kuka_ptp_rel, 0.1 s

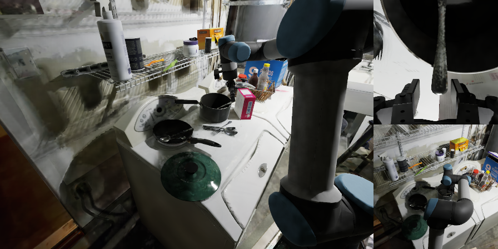R joints -208 -66 84 -103 -104 -72, 585 -226 151, -19 -18 -96, 71 -71 -1, 34. Camera 84 481 537, 65 -50 -57, -61 -79 1

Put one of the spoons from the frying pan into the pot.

PTP_REL {A1 -0.80, A2 -0.70, A3 0.22, A4 -0.13, A5 2.22, A6 -0.90}
